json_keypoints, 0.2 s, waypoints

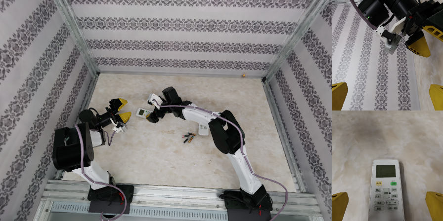R 418 161 67, 21 80 -57, 97 -26 -1, 88. L 355 262 176, 61 -79 -1, -2 -1 -100, 93. Camera -88 45 872, 53 3 -85, 5 -100 -1
{"right": {"points": [392.6, 65.1, 135.3, 365.5, 174.5, 67.3, 469.8, 146.6, 66.6]}, "left": {"points": [281.6, 357.5, 176.7, 353.3, 261.7, 119.4, 356.0, 262.9, 232.6]}}

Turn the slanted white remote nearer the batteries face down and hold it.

{"right": {"points": [395.6, 84.2, 108.4, 370.9, 192.3, 39.4, 470.5, 165.2, 38.5]}, "left": {"points": [280.3, 356.4, 177.2, 352.7, 261.1, 119.8, 356.3, 263.0, 232.9]}}
